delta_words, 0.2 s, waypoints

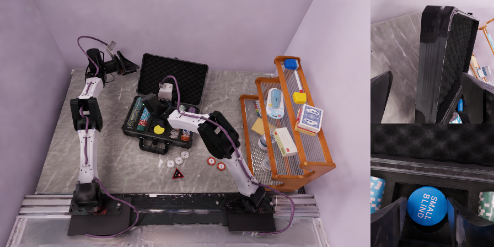R -60 891 638, 7 49 87, 100 2 -9, 49. L -218 827 832, 87 7 49, 35 -78 -51, 86. Camera 951, 4 85 52, 100 -4 0

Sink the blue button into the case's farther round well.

R right 1 down 2 near 2 tipnear 1 close 11 L right 0 tipaway 0 open 1
